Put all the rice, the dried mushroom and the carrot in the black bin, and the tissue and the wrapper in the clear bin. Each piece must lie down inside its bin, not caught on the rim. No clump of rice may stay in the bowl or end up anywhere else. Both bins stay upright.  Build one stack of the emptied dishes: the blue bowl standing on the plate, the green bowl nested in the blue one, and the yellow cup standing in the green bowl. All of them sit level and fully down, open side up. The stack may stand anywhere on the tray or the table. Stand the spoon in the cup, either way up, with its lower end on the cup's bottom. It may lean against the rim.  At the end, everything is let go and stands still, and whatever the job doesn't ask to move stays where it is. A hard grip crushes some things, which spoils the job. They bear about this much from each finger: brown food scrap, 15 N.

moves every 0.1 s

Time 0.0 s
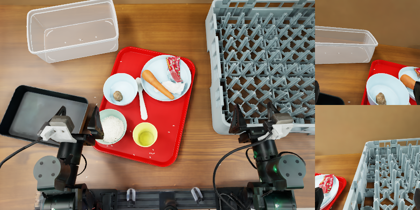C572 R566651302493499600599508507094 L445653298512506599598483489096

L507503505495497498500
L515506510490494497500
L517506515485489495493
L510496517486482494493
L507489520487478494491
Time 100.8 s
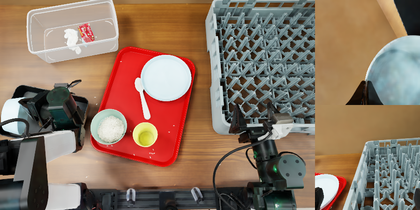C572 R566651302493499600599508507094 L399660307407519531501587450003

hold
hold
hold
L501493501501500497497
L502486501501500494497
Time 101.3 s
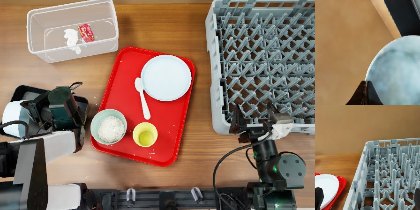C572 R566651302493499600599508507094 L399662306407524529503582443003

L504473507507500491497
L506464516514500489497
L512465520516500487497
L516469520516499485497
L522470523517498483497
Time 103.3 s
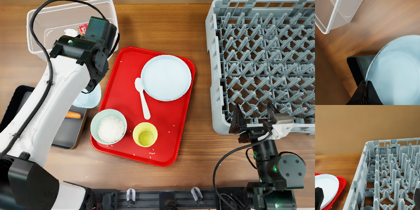C572 R566651302493499600599508507094 L441648325453584529568555451003

L537500519503499480497
L539503519502499479497
L541505520502499477497
L537506518502499480497
L538509518502500479497
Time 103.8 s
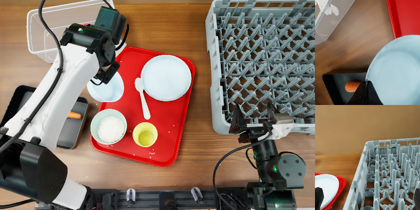C572 R566651302493499600599508507094 L453652330473592528580538453003

L541510521503500477497
L538508520503500479497
L540511519502500479497
L542513521503500478497
L538511520502500479497
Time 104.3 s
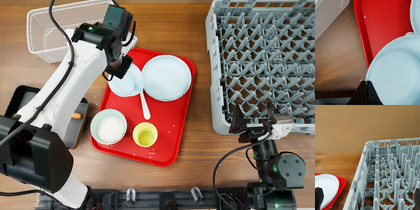C572 R566651302493499600599508507094 L465660336494595530587520455003

L539514517501500479497
L541516517501501477497
L538515515500501479497
L538520510498501479497
L540524510498501478497
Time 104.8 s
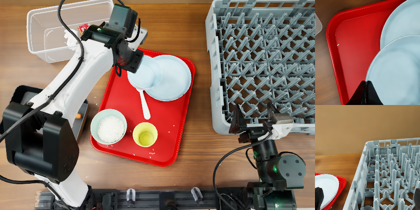C572 R566651302493499600599508507094 L478666343516593534590501456003

L537522508497502480497
L538524507496502480497
L538522509497502479497
L536521507497502480497
L529523502496502484497
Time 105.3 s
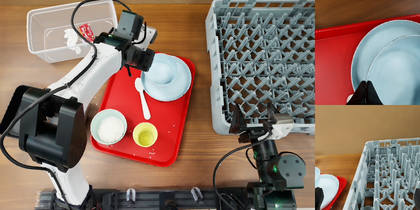C572 R566651302493499600599508507094 L490675348536587534588481457003

L522522500497502487497
L517520500497502490497
L513515499497502493497
L510513499498502494497
L508511499499502495497
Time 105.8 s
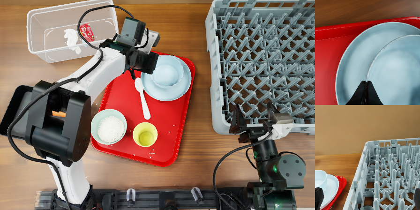C572 R566651302493499600599508507094 L493682348542584533586474457003

L507513498499502496497
L506513499499502497497
L506513499499502497497
L506513499499502497497
L506510499499503497497
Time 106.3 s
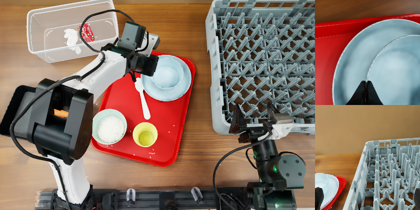C572 R566651302493499600599508507094 L494685348543584534586473458003

L506507499499503497497
L505506499499503498497
L505506499499502498533
L505506499499502498534
L505506499499502498522
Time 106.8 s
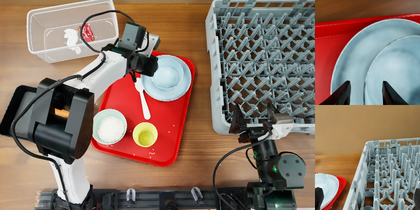C572 R566651302493499600599508507094 L494686348544584533586472457033

L504505499499502498500
L503502499
hold
hold
hold
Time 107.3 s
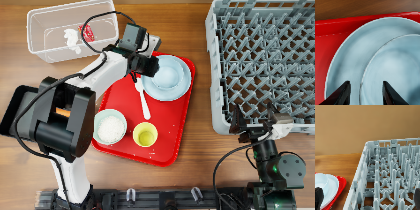C572 R566651302493499600599508507094 L495687348545583532585470457033

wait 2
L500486502503501500500
L500473504506501498500
L497462502509502498500
L494451500511504497500
L483454491509509497500
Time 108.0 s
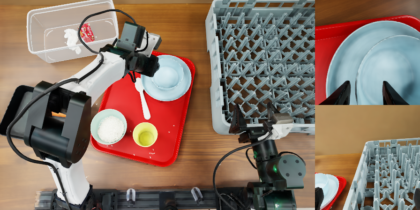C572 R566651302493499600599508507094 L495681347548581534583471452033

L473465482506514499500
L468478479503514500500
L469483477504516500506
L471482475505519500506
L473480477505518500500
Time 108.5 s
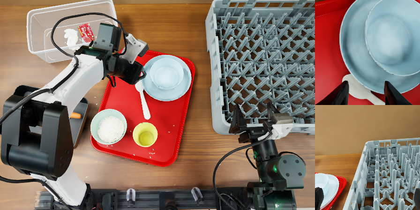C572 R566651302493499600599508507094 L483678337552582523574470440037

L472479478506519499500
L470480476506520499500
L472481477506519499500
L472481478507519499505
L471482476507520499505
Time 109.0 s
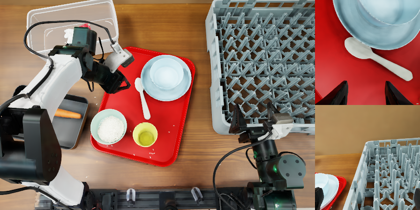C572 R566651302493499600599508507094 L471676328556582509559468426039

L472483478507519499500
L471483479508520500500
L472483479508520500500
L473482483509519500500
L481482493511514500500
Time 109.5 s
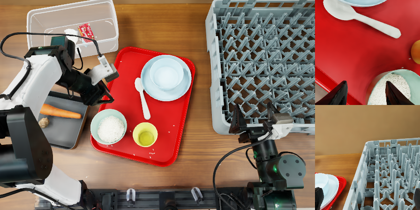C572 R566651302493499600599508507094 L460675317558582495542465416040

L484482497511512500506
L484482496509510500506
L482482495507509500500
L484482498508508501500
L486484501508507502500
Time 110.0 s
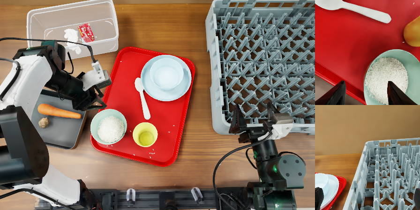C572 R566651302493499600599508507094 L456674312558581490531466411043

L487485502507505502500
L486485502507504502500
L486486501506504502500
L486486501506504502500
L488486502506503502500
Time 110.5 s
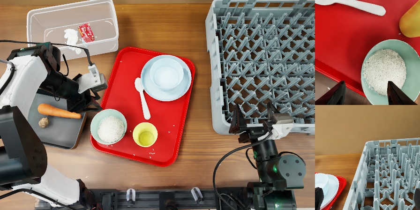C572 R566651302493499600599508507094 L453673310558580487526467409043

L490487504506502502500
L492487505505501502500
L493487505504500502500
L493487506504500502500
L493487506504499502500
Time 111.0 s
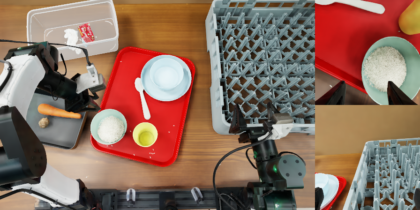C572 R566651302493499600599508507094 L452672311558581488524469408043

L494490505504499502500
L497493502503500502500
L499495501
L500497501
L500499500
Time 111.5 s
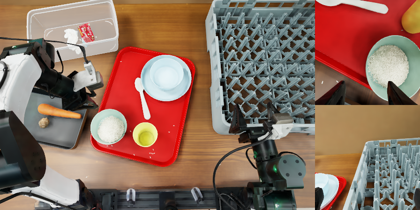C572 R566651302493499600599508507094 L451670312556582490525472407043

hold
hold
L508511497
L516523494
L521534488
L524539482494499498500
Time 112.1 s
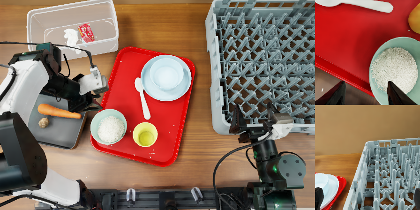C572 R566651302493499600599508507094 L454676312555583493524476406043

L518538482494498498500
L513537483494497498500
L510532484494498498500
L509528484494498498500
L503522490494499497500
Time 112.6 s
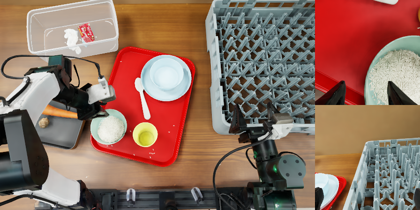C572 R566651302493499600599508507094 L456686309554584494525477406043

L498517495493499497500
L499514496494499497460
L500509499496499498460
L502506499497500498478
L501507499
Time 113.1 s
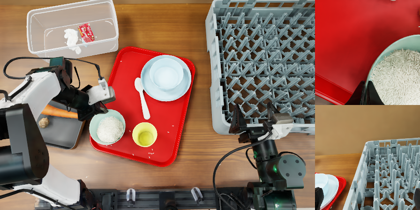C572 R566651302493499600599508507094 L456688309555583492525475407004

L501507499497500498500
L501507498497500498500
L501506498
L502506498
L501498501502500500496
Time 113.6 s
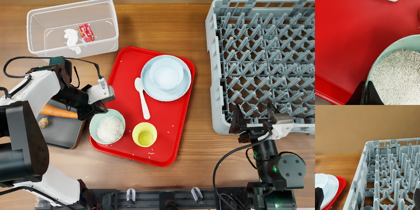C572 R566651302493499600599508507094 L456688309556582491526473407004

L501489502505500501496
L500473506512501502496
L499456511519501503496
L500461509517500503496
L501477504510500502496
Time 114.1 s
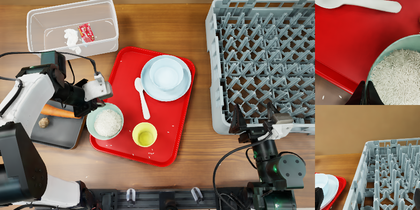C572 R566651302493499600599508507094 L455678312554584503526487404004

L502492500504500501496
L501495499
L501495499
L501495498
L501496498
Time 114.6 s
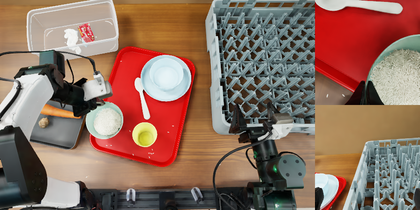C572 R566651302493499600599508507094 L455677313554584505526490404004

L501497498
L501500498
hold
hold
hold
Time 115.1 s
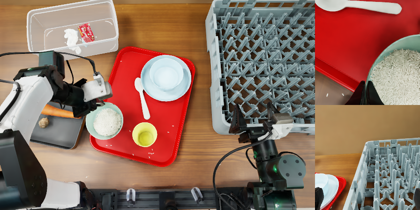C572 R566651302493499600599508507094 L455677312553584506526490404004

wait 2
L484487493500494503496
L467474486501488507496
L457470486502485509496
L455475489501485509496
L457481491500486508496
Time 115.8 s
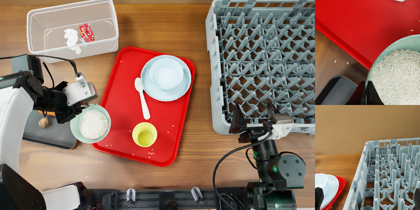C572 R566651302493499600599508507094 L443668306545588515541494409004

L455483496501487509496
L452481501503487510496
L451483502503488510496
L450487502502489510496
L449490503502489510496
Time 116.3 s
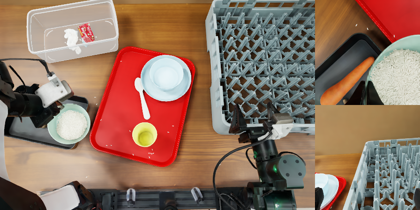C572 R566651302493499600599508507094 L425663305532592524558501419004

L449493504502490510496
L449496504501490510496
L448499506500490509496
L446499506500490509496
L446499506500489509496
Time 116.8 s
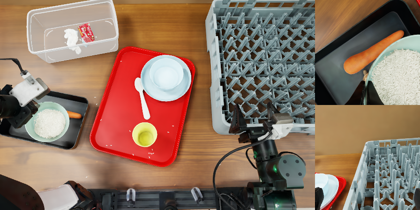C572 R566651302493499600599508507094 L407662304519594529570508429004

L446499506501489510496
L446500506500489510496
L446500504500488509496
L445500504500488508496
L445499503500487508496
